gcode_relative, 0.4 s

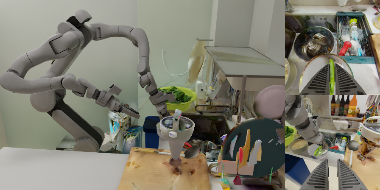R 357 -205 210, 82 22 -53, 26 -97 0, 29. L 565 -61 81, 49 0 -87, 0 -100 0, 14. Camera 519 -1485 796, -10 93 -34, 99 10 0

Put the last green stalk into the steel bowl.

T1 G91 G1 X0.0 Y0.0 Z0.0 A0.0 B0.0 C0.0 S30.1
T2 G91 G1 X-1.1 Y0.7 Z-14.4 A0.0 B0.0 C0.0 S8.7
